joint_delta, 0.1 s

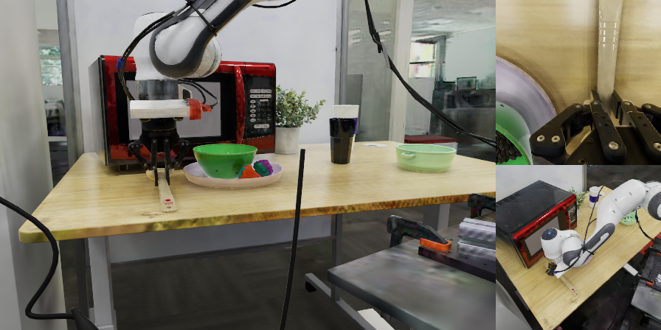R joints 17 55 19 -79 -23 132 59, 614 382 18, -1 -1 -100, 28 96 -1, 20. Camera -178 673 219, 82 -54 -20, -55 -84 0

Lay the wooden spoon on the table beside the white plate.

R498500500503501502492525
